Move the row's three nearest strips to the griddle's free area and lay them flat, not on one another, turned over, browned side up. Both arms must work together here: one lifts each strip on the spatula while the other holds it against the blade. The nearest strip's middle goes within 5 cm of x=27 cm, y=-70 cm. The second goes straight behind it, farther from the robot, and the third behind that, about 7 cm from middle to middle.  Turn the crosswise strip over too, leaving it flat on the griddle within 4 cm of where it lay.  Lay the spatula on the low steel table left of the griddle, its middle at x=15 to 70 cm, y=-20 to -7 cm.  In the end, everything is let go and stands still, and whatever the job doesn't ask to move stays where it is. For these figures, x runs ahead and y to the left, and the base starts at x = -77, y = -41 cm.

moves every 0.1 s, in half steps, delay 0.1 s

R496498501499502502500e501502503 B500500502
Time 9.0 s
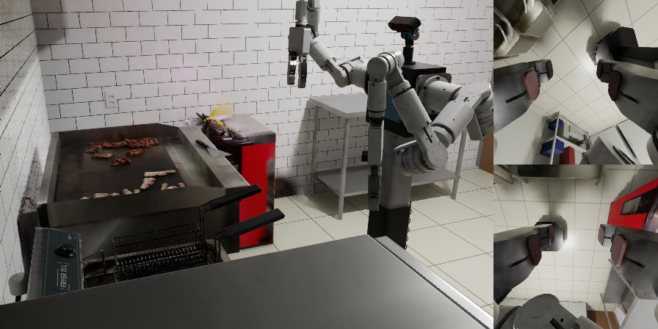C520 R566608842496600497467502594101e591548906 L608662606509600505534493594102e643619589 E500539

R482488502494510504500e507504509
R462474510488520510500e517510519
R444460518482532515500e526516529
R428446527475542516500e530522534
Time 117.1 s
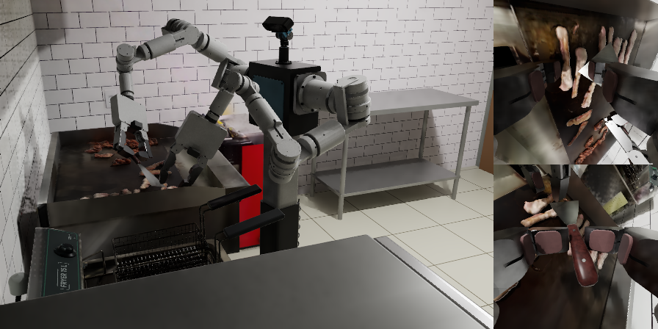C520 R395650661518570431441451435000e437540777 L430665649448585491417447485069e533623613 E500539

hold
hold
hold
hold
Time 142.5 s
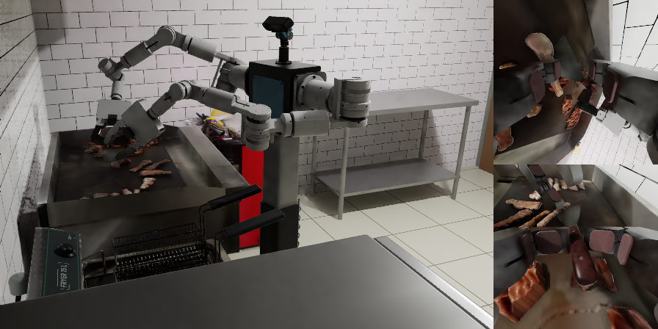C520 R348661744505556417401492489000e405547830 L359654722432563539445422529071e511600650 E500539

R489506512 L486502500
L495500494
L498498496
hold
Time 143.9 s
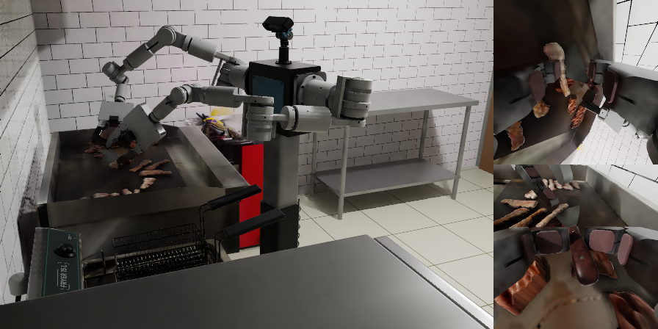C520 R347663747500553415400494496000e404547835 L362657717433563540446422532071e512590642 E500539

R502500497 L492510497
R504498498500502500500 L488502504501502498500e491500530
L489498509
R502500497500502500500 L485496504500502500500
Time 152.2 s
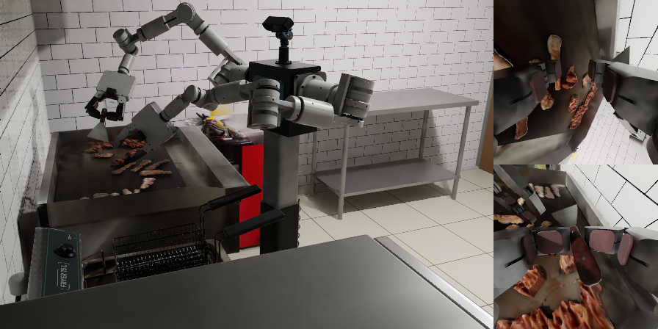C520 R340633750478560423403481513000e431520832 L372655713430564531441423524069e518575632 E500539

R544496457498524496500 L591440417498490499500e568456404
R549498453496522495500 L594444416498492499500
R552502453495522497500 L597452419499494497500
R552504453496524495500 L596450413499492497500
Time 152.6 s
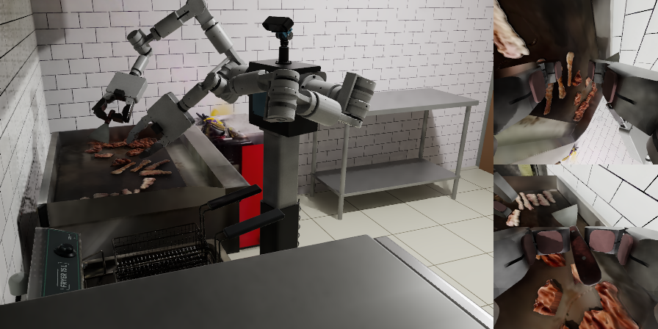C520 R348633741466559427406485531000e445512827 L391644696429566526438425521070e532565614 E500539

R551504450496524495500 L598454414498492499500
R551504450498526496500 L596454416500492500500e591502424
R554506450496528495500e583484450 L598456414499492497500e591514427
R552506448495530497500 L599456422501494498500
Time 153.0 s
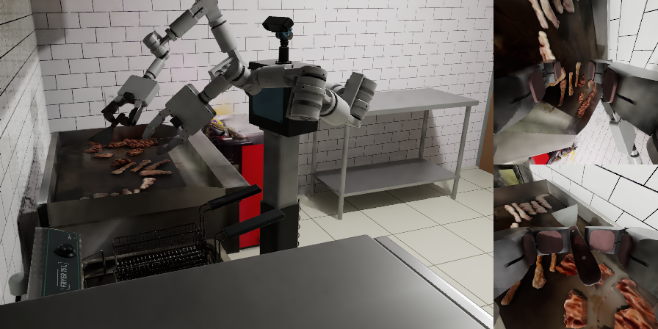C520 R358633731454558433414489550000e460507820 L412635678429567521435426518071e550563598 E500539

R553510451496532495500 L598456417501492498500
R550508452495538494500 L592454418499490497500
R551508450495542494500 L594460424502490497500e461708493
R543510462496542492500 L568466450504490498500e453638516
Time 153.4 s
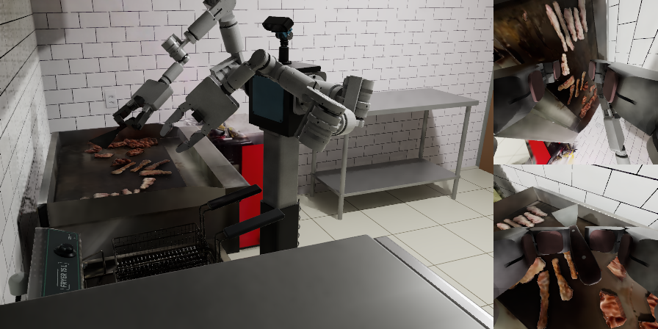C520 R368635720439558446431496572000e480507806 L433625657429569514433428515072e559583586 E500539

R529506472496544492500 L544476475505490496500
R515500481497524498500 L521484490
R511500488 L505492496e488508506
Le492510504
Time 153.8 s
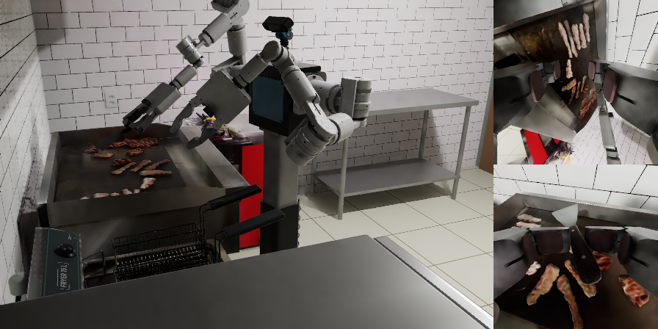C520 R373635715430559459449500586000e493511798 L441620651430570511431429510070e554597588 E500539

hold
hold
hold
hold
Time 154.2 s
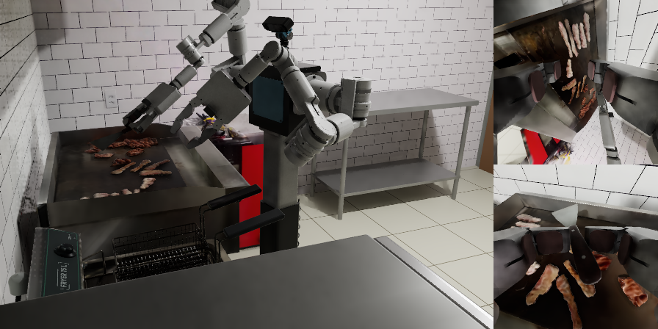C520 R373635715430558459449500586000e494511798 L441620651430570511431429510069e553598589 E500539

hold
hold
hold
hold
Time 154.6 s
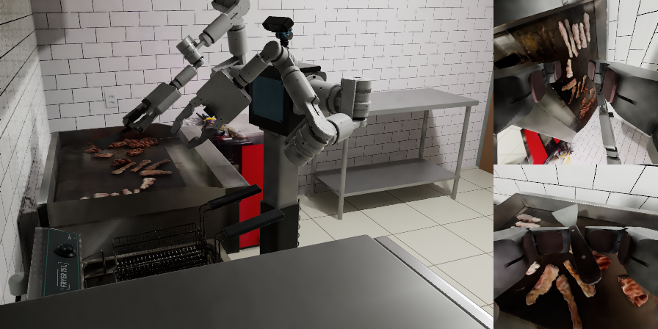C520 R373635715430558459449500586000e494511798 L441620651430570511431429510070e553598589 E500539

hold
hold
hold
hold
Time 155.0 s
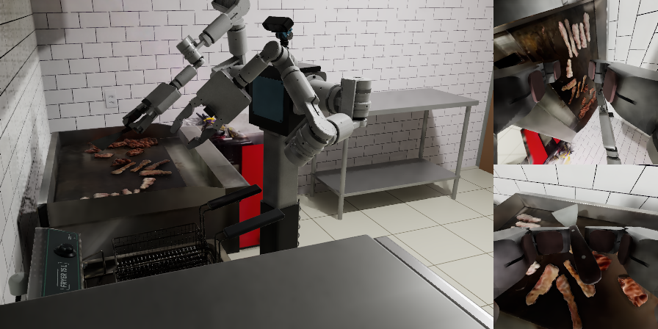C520 R373635715430558459449500586000e494511798 L441620651430570511431429510072e553598589 E500539

hold
hold
hold
hold
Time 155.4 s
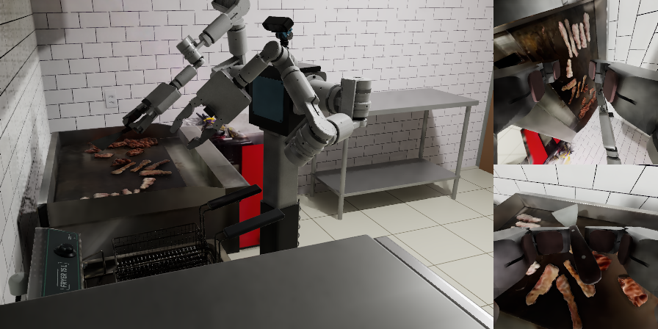C520 R373635715430558459449500586000e494511798 L441620652430570511431429510071e553598589 E500539

hold
hold
hold
hold
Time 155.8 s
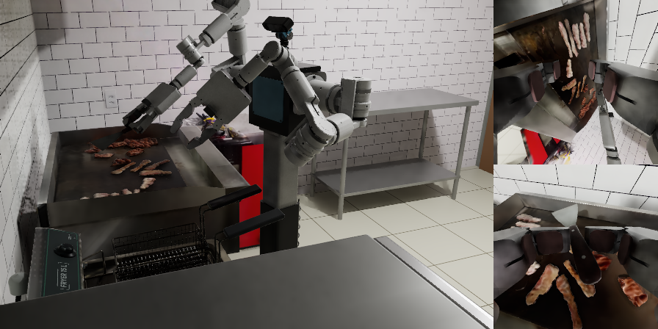C520 R373635715430558459449500586000e494511798 L441620652430570511431429510070e553598589 E500539

hold
hold
hold
hold
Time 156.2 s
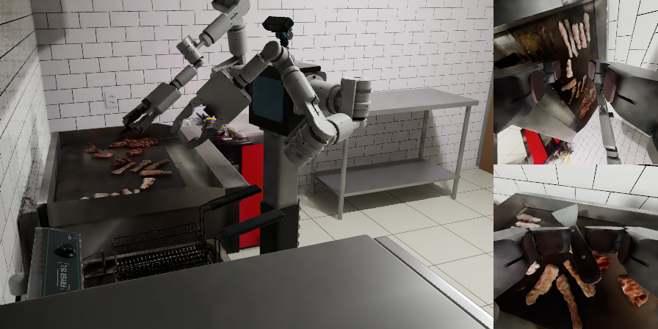C520 R373635715430558459449500586000e494511798 L441620652430570511431429510069e553598589 E500539

hold
hold
hold
hold
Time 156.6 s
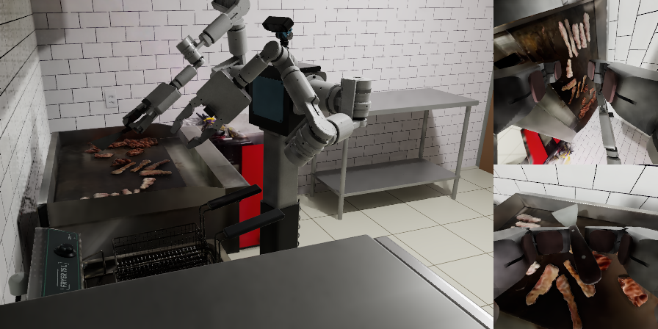C520 R373635715430558459449500586000e494511798 L441620652430570511431429510070e553598589 E500539

hold
hold
hold
hold
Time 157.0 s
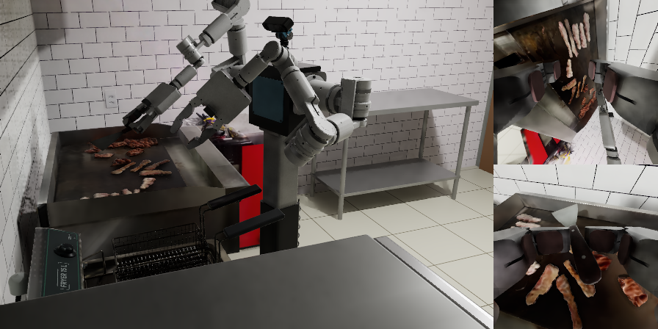C520 R373635715430558459449500586000e494511798 L441620652430570511431429510072e553598589 E500539

hold
hold
hold
hold
